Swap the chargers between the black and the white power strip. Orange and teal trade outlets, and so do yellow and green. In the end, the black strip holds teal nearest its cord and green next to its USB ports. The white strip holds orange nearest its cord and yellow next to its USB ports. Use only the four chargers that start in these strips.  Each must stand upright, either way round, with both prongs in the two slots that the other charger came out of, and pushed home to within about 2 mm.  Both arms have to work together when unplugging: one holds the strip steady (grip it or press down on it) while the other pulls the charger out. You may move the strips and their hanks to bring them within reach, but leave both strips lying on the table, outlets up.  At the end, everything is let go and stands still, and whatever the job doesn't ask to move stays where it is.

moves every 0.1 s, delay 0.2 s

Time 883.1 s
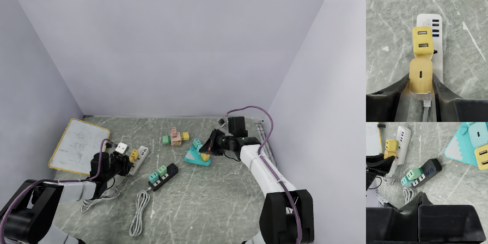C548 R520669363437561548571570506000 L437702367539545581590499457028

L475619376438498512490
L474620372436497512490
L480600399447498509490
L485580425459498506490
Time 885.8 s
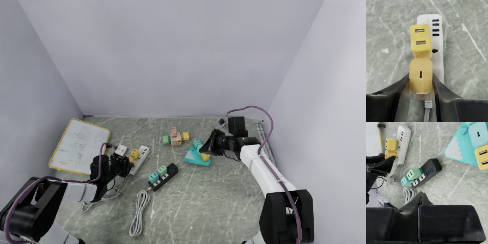C548 R520669363437561548571570506000 L437702367540540582590500456028

L500498501
L500498501
L501498501
L500498501
L500498501
L500498502
L500498501
L500498501
L500498501500500500531
L500498501500500500531
L500498501500500500530
L499499502
L499499501
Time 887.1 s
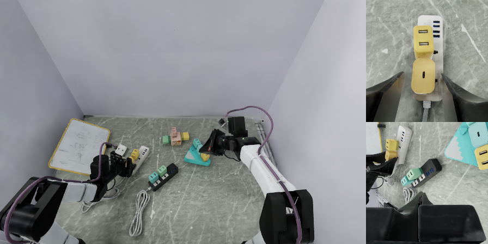C548 R520669363437561548571570506000 L438702367540540582590499456058

hold
hold
L498498500
L498495500
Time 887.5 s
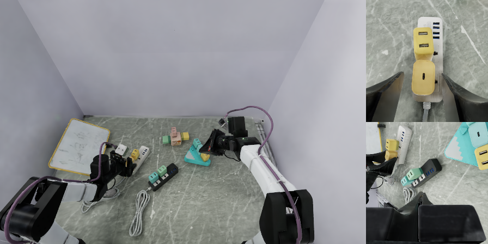C548 R520669363437561548571570506000 L438701368541539582590499456058

L498482500
L499468499
L498449497
L496437494
L492440484
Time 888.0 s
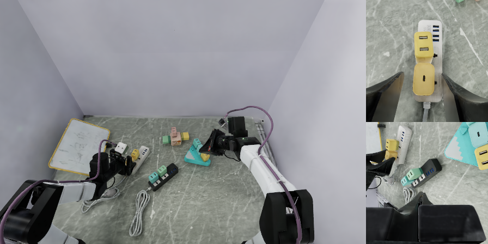C548 R520669363437561548571570506000 L438694369541538583590500456058

L490449474495500502500
L490470470492500502500
L489485472491500503500
L490502480491499503500
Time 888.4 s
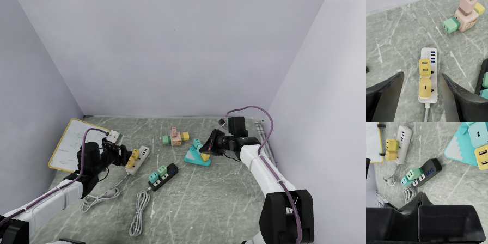C548 R520669363437561548571570506000 L438672367542532585589501455058

L492510486491499503500
L494510491494500502500
L494505494496500502500
L494501497
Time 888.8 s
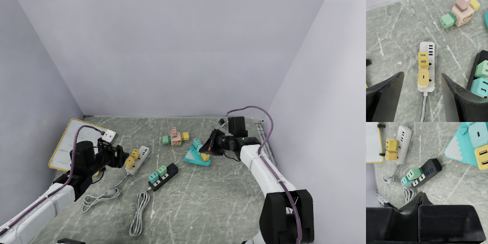C548 R520669363437561548571570506000 L436670362542537583589499455058

L495499498
L495498498
L495498499
L495499498
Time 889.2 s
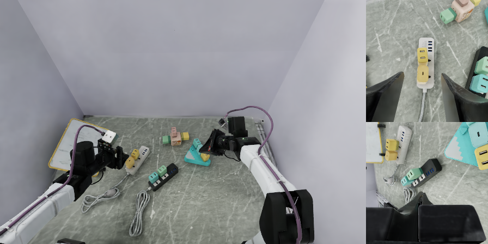C548 R520669363437561548571570506000 L436671361542539582589498455058

L495499498
L495499499
L495499499
L495499499
L495499499
L495499499
L496498499
L497498499
L498497499
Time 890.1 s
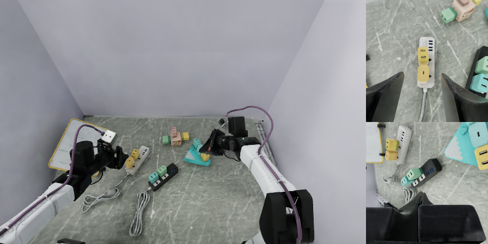C548 R520669363437561548571570506000 L435671361541540582590498455058

L499497499
L499497499
L499497499
L499496499
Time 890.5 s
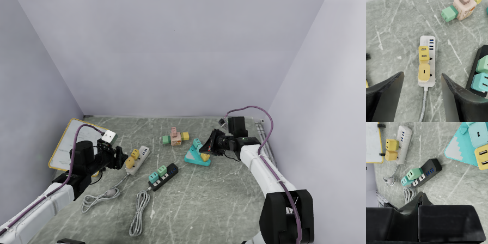C548 R520669363437561548571570506000 L435671361541541582590499455058

L499496499
L499497499
L499497500
L499497500
L499497500
L499497500
L499497500
L499497500
L500497500
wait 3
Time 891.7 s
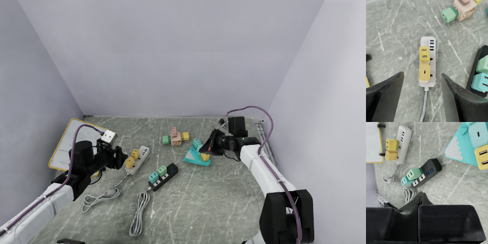C548 R520669363437561548571570506000 L435670361541540582589499455058

hold
hold
hold
hold
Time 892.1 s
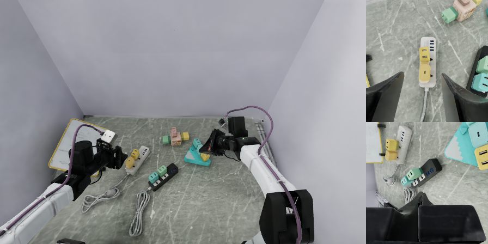C548 R520669363437561548571570506000 L435670361541540582589500455058

done
